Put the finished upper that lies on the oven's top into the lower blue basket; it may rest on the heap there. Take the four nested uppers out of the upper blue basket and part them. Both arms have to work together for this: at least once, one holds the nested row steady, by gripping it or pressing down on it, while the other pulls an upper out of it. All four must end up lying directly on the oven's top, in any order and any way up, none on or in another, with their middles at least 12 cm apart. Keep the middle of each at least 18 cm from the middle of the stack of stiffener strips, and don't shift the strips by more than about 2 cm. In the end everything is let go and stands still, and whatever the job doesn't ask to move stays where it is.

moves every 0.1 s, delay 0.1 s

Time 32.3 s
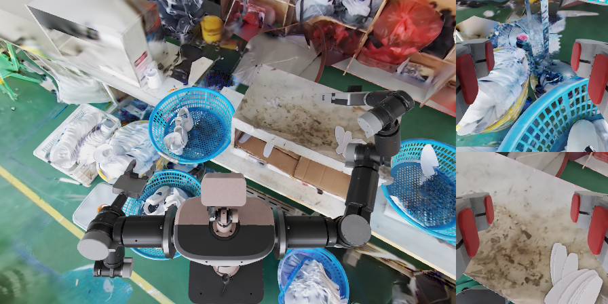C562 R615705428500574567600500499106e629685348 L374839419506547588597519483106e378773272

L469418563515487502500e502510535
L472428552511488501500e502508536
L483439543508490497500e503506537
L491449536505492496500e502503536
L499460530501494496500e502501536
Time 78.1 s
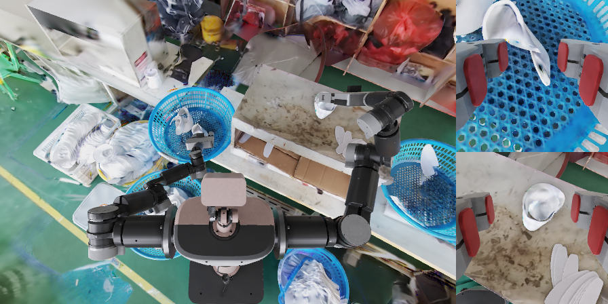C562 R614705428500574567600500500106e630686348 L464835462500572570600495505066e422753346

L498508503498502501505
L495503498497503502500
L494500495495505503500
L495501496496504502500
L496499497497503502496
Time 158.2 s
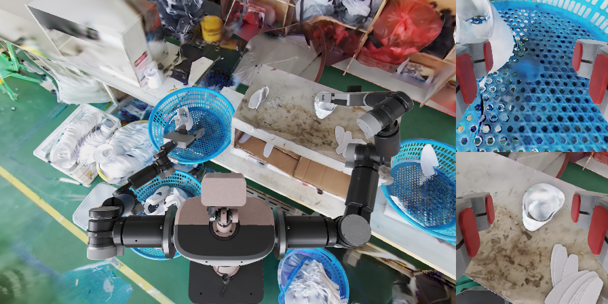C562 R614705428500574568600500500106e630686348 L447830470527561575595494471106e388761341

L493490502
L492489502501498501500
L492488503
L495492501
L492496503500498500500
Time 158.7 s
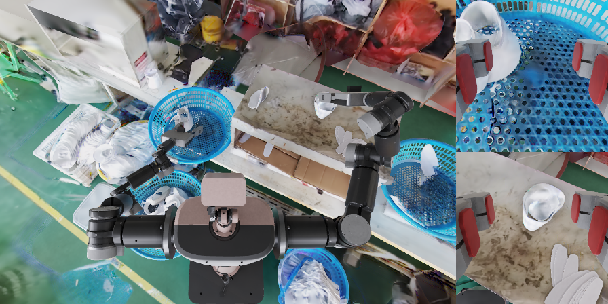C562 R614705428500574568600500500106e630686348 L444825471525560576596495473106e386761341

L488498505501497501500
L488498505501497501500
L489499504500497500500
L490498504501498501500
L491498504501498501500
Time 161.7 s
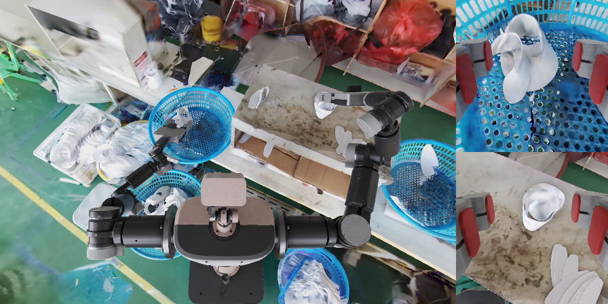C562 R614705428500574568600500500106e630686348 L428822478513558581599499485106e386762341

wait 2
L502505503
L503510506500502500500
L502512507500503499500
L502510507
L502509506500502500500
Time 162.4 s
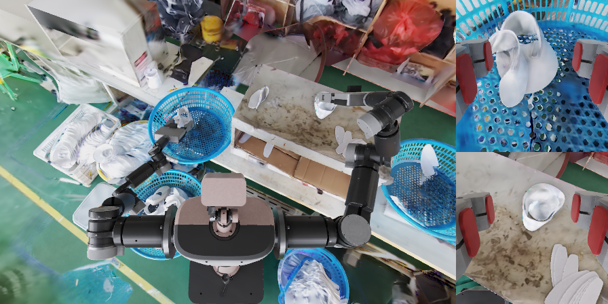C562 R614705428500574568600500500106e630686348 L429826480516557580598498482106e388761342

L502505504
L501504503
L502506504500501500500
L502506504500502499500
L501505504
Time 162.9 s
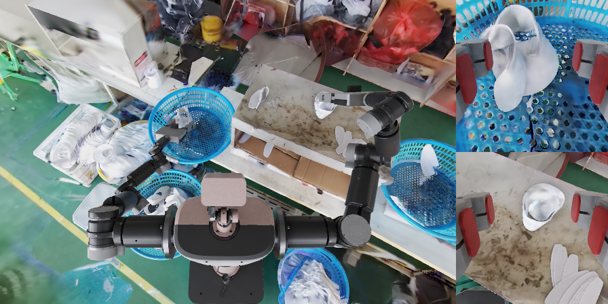C562 R614705428500574568600500500106e630686348 L431830482518557580598498479106e391759344

L501505503
L502505503500501500500
L501504503
L500503502
L501504501
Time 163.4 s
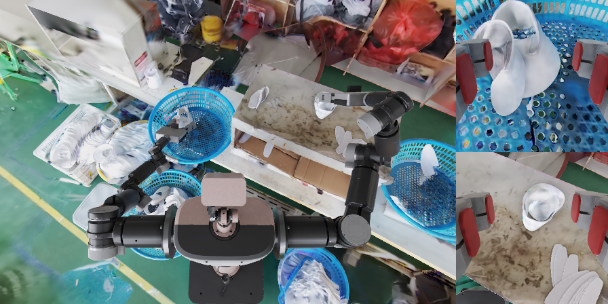C562 R614705428500574568600500500106e630686348 L431832484520557579597498478106e393758345

L501504501
L500503501
L500502501
L500502501
L500502501
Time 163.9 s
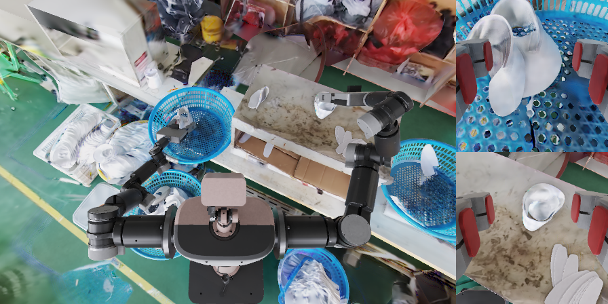C562 R614705428500574568600500500106e630686348 L431834484520557579597498477106e397758346

L500502501
L501502501
L500502501
L500501501
L500502500
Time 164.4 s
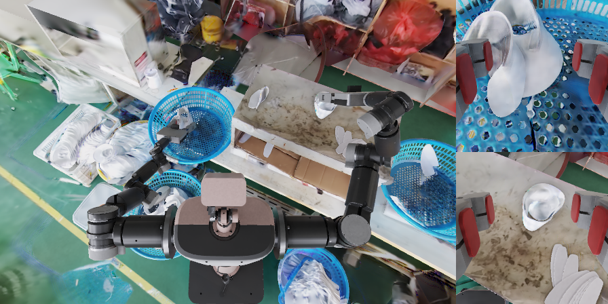C562 R614705428500574568600500500106e630686348 L431835485520557580597498478106e399757346

L500502500
L500501501
L500501501
L500502501
L501502501
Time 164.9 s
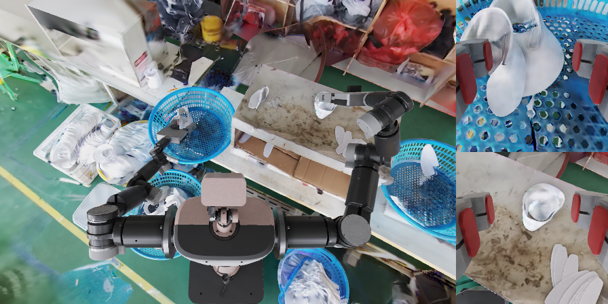C562 R614705428500574568600500500106e630686348 L431836485520558579597497478106e402756347

hold
hold
hold
hold
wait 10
L501501497
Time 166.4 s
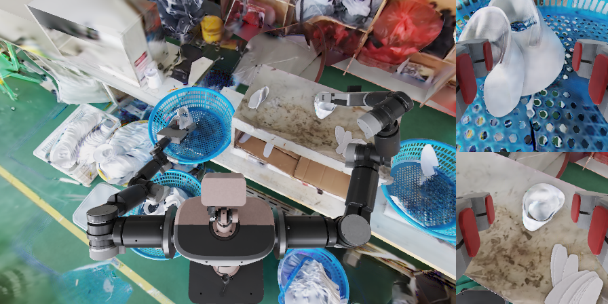C562 R614705428500574568600500500106e630686348 L431837485520558579597497478106e404755347

L502502495
L502502494
L502502495
L502503495
L502501496
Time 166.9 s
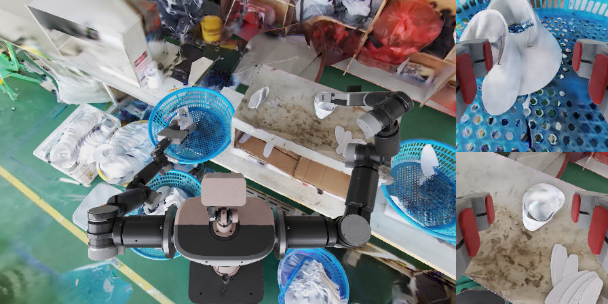C562 R614705428500574568600500500106e630686348 L432836483520557580597498477106e401759344

L501501496
L501500496
L502500496
L502501497
L501501498
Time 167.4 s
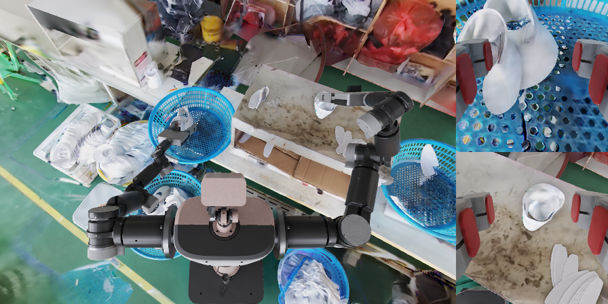C562 R614705428500574568600500500106e630686348 L433836482520557580597498478106e399761342

L500501498
L500500497
L501500497
L501501498
L501501498
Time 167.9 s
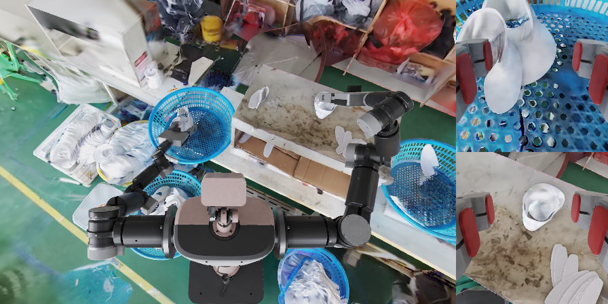C562 R614705428500574568600500500106e630686348 L434836480520557580597497478106e398762341

L501500498
L501500497
L500501497
L501501498
L501500498
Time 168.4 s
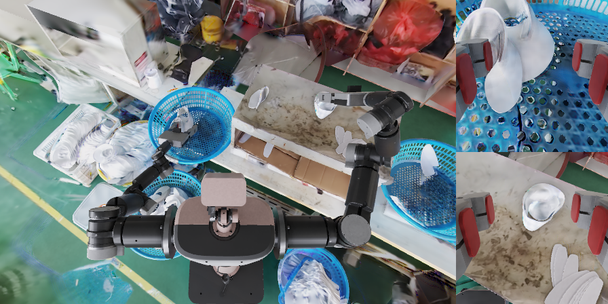C562 R614705428500574568600500500106e630686348 L434836479520557580597497478106e397763340

hold
hold
hold
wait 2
L503498502
L506497503499500499500
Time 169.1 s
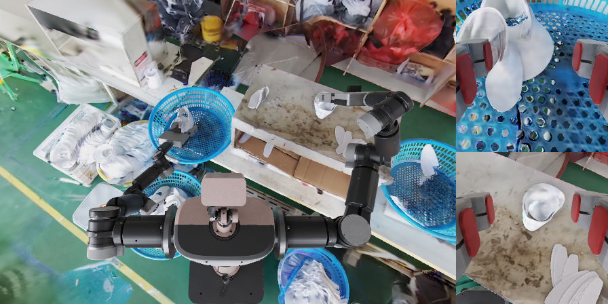C562 R614705428500574568600500500106e630686348 L434836479520557580597497478106e397764340

L507496504
L505496504
L504498504
L504499505
L504499505
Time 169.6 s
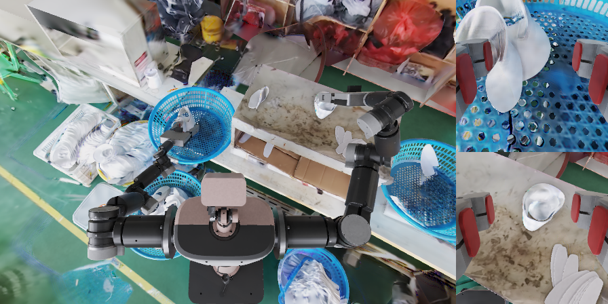C562 R614705428500574568600500500106e630686348 L437836480520558579597497477106e399762342

L503500504
L503499504
L502499503
L500501501
L498502501
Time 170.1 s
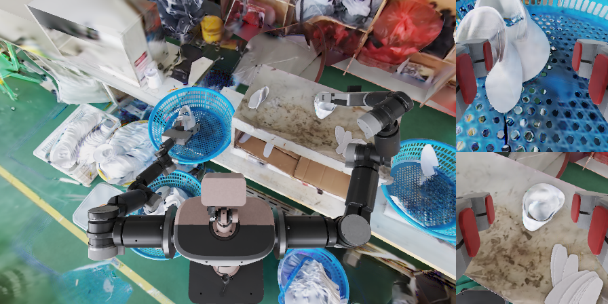C562 R614705428500574568600500500106e630686348 L439836482520558579597497477106e403759344

L498502501
L499502501
L499502500
L499502500
L499502501
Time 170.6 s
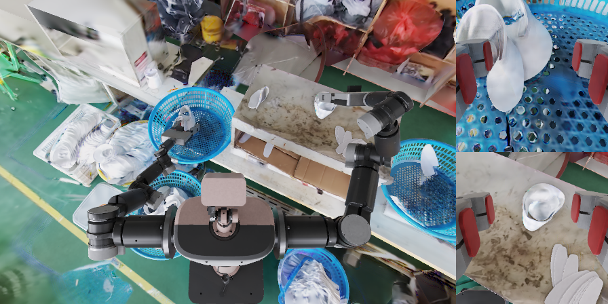C562 R614705428500574568600500500106e630686348 L438837482520558579597497477106e404758344

L500501501
L499502500
L499501501
L499502501
L498502501
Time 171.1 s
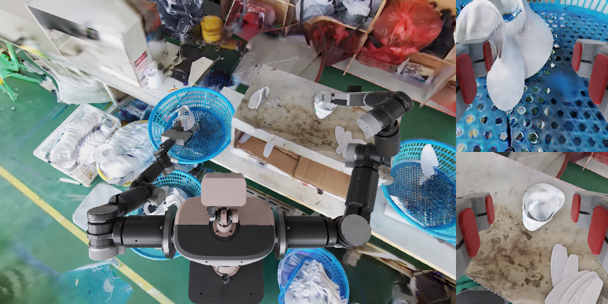C562 R614705428500574568600500500106e630686348 L438838482521558579597497477106e406757345

L499502501
L499502499499500499500
hold
hold
hold
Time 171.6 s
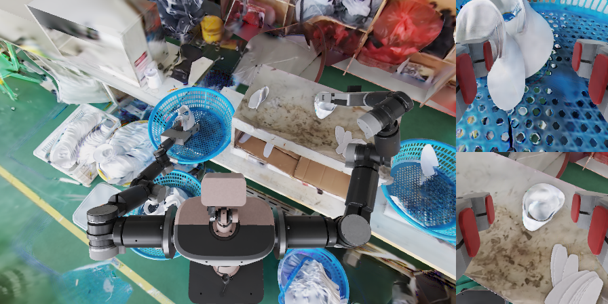C562 R614705428500574568600500500106e630686348 L437838483521558579597496477106e406755346

hold
L499502499
L500504498
L502502497
L503501497
L503501496
L503500496
L503500496
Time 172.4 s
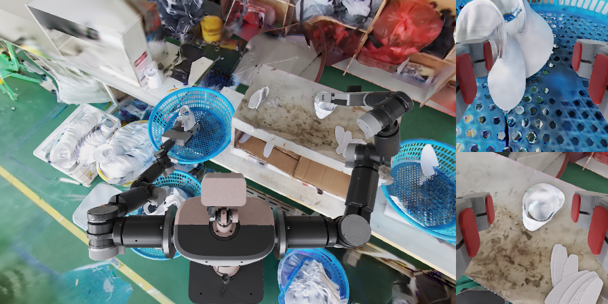C562 R614705428500574568600500500106e630686348 L438838482521557579597496477106e406757345

L503500497
L503500498
L502500498
L502500498
L502500498
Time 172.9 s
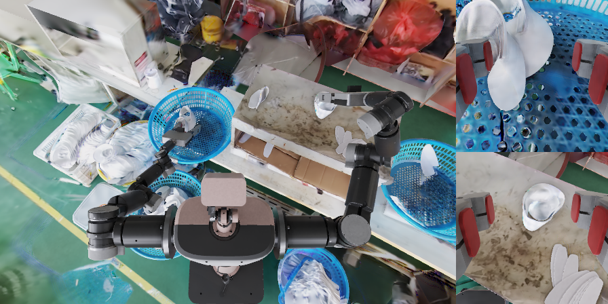C562 R614705428500574568600500500106e630686348 L440838481521558579597496477106e403760343

hold
L501501499
L501501498
L501500498
L503500498
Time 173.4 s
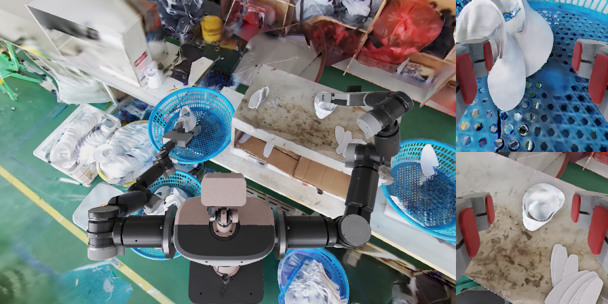C562 R614705428500574568600500500106e630686348 L440838480521558579597496477106e402761343

L502500498
L501501498
L501501498
hold
hold
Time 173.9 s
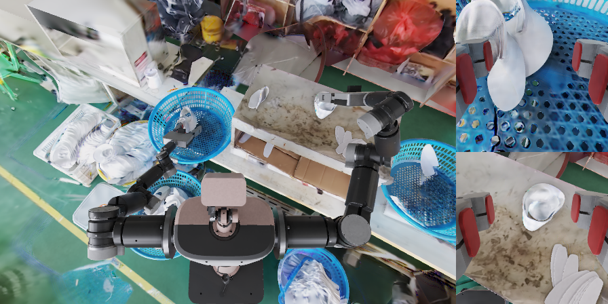C562 R614705428500574568600500500106e630686348 L441838479521558579597496477106e402762342

hold
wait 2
L504500495500501500500
L507500490499502500500
L505500491
L505501490499502500500
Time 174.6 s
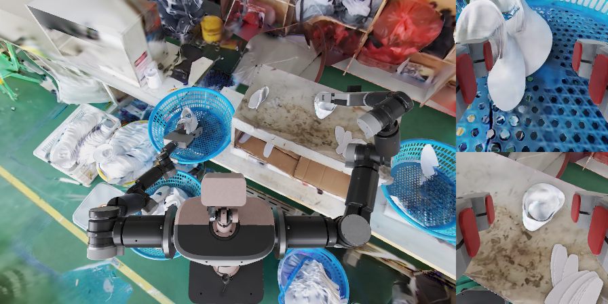C562 R614705428500574568600500500106e630686348 L443838476522558578597496475106e399763340

L507502488498503500500
L506501490498503500500
L505500492
L505501491499502500500
L505501492
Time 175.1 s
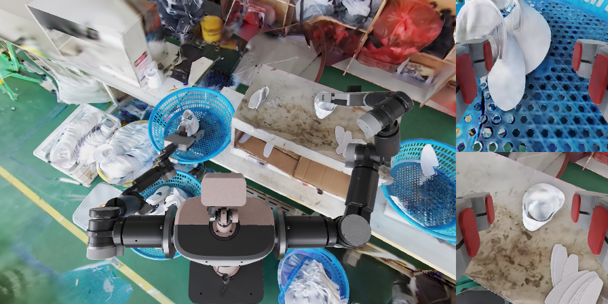C562 R614705428500574568600500500106e630686348 L446838471526560576596496471106e394764339

L504500493499501500500
L504501493499501499500
L504501494499502499500
L503501495
L502500495
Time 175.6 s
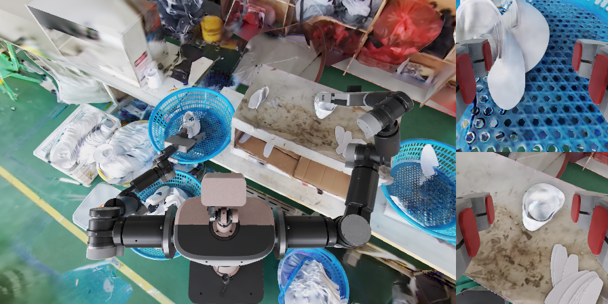C562 R614705428500574568600500500106e630686348 L448838468528561574595495468106e391765338

L502500495499500500500
L502501496
L502501497499501500500
L502501497
L502500497
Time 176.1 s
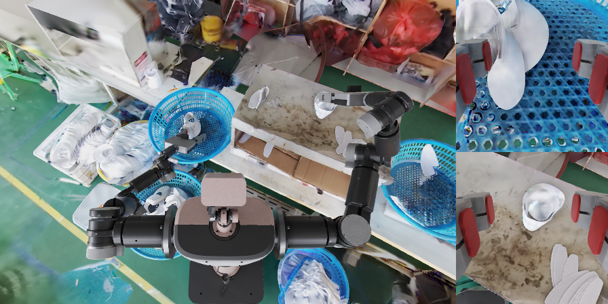C562 R614705428500574568600500500106e630686348 L449838466529562573594495467106e390765338

L502500497
L501501497
L501501498499501499500
L502501498
L501500498
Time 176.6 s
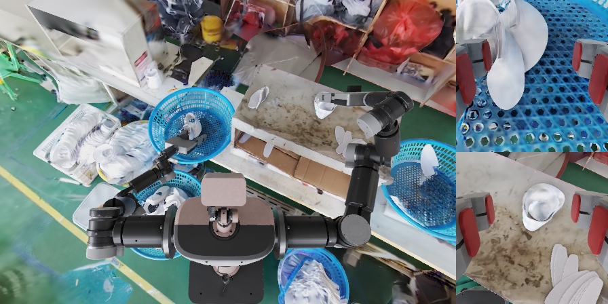C562 R614705428500574568600500500106e630686348 L450838465530562572594495466106e389765338

L501500497
L501501497
L501501498
L501501498499500500500
L501501497
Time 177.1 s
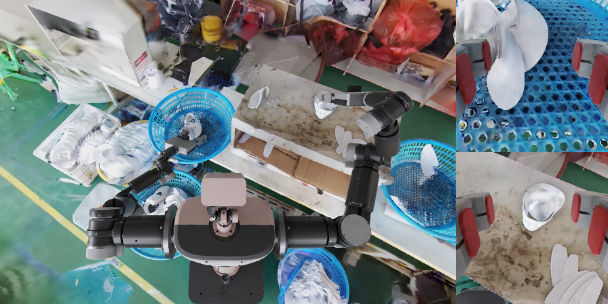C562 R614705428500574568600500500106e630686348 L450838464530562572594495465106e388765338

L502500498
L501501498
hold
hold
hold
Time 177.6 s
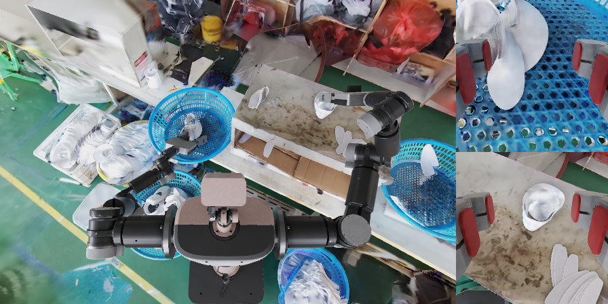C562 R614705428500574568600500500106e630686348 L451838463530563572594495465106e387765338

hold
L503500494498503500500
L506500489497506500500
L506500489497506500500
L505501489496506501500
L507500488496506501500
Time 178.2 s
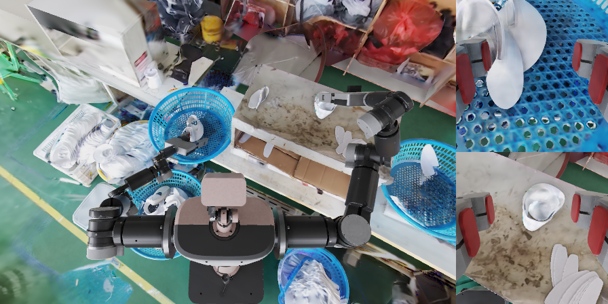C562 R614705428500574568600500500106e630686348 L453838459535566566590495457106e383761340

L507500488497505501500e498497502
L506500489497505501500e501501499
L506500489496504500500
L505500491497504500500
L504500492498504500500
